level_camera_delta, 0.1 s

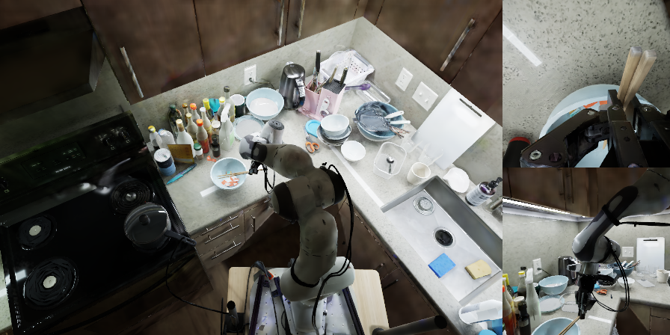R -3 1343 813, -29 95 -8, -8 -11 -99, 11. Camera 1456, 0 85 53, 100 0 0

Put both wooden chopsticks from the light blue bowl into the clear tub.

R515453498500501499489
